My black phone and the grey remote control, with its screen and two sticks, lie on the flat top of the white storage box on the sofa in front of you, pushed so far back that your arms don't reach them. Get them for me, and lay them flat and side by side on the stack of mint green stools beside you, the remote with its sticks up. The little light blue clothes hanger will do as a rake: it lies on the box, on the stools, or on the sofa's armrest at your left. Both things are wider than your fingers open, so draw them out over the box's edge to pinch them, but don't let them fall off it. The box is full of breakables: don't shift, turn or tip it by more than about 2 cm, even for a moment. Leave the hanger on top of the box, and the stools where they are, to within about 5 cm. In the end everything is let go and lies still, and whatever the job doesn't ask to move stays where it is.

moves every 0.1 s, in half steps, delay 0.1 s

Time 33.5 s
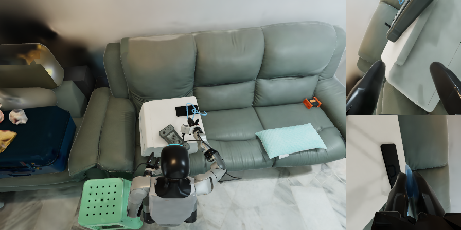C559 R517766401468534588520411542006e552751320 L466791350531510595541588477060e444759271

R505484551492546497494 L559486510522530528500
R511486552492548494494 L557492511521530530500
R508484549492548494494 L555496511519530531500
R516484534496534495494 L552498508518528530500
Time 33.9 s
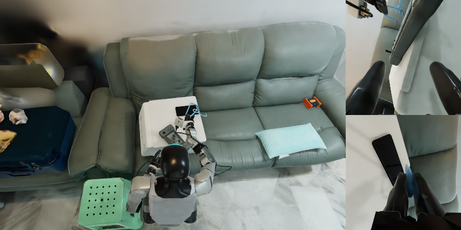C559 R515767409492543590530415543006e540751328 L476788353546504588521596485060e443760276

R517478520503518495494 L546498507515524524500
R515476511505506496494 L539498505513518518500
R504470510507500499494 L524500503508512512500
R498468510507498499494 L518500503506510510500
